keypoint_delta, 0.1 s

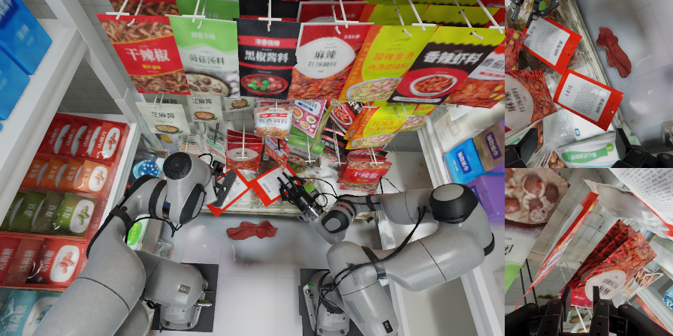R 143 1029 477, -64 -14 75, -67 58 -46, 28. L -123 867 369, 14 95 27, -44 30 -85, 90. Camera 1277, 1 89 45, 100 -1 0

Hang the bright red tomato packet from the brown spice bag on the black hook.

R507505479475513484497523492 L500500500500500500500500500
